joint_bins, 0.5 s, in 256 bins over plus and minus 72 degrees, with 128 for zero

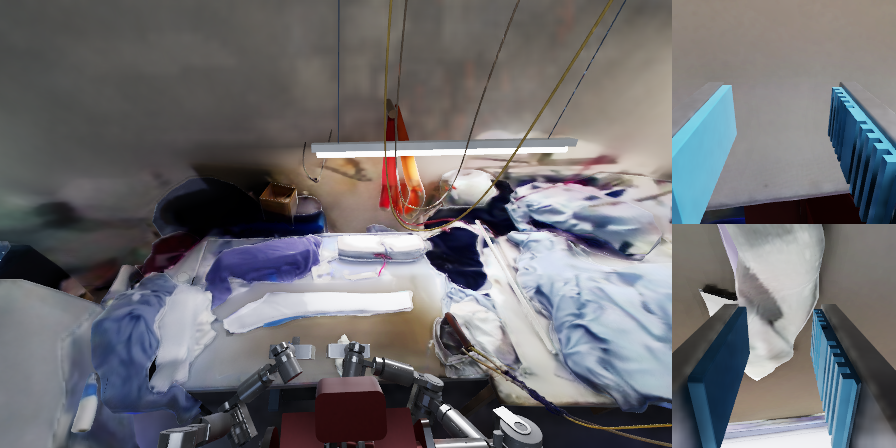R joints 142 -109 20 72 28 -95 76, 384 -17 66, 31 11 -94, 0 99 12, 26. L joints -107 -97 150 -113 1 114 -56, 381 149 86, 31 -10 -95, -8 -99 8, 38. Camera -69 24 1249, 70 -3 -71, -4 -100 0

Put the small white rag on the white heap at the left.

124 156 144 170 132 104 121 90 127 113 132 149 131 117 124 125
